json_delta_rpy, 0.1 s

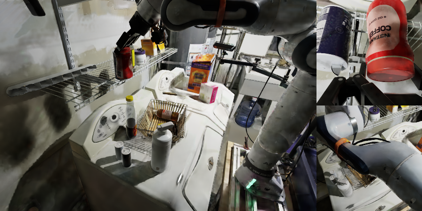R 681 130 477, 64 12 -76, -19 98 0, 66. Camera 261 662 628, 34 -78 -53, -90 -43 5

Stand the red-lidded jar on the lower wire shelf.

{"arm": {"position": {"x": 15.0, "y": 1.6, "z": -5.3}, "grip": 0.30}}
